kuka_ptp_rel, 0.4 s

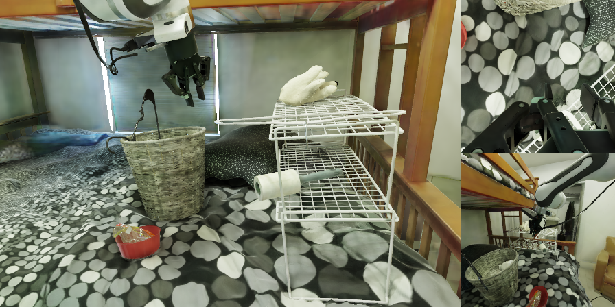R joints 38 7 -18 -107 5 134 99, 640 238 397, 32 15 -94, 93 11 34, 36. Camera 227 -480 506, 56 77 -30, 81 -59 -2

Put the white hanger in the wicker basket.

PTP_REL {A1 -1.89, A2 -3.17, A3 -2.22, A4 -6.15, A5 -18.60, A6 7.35, A7 1.40}
GRIP(36.0)
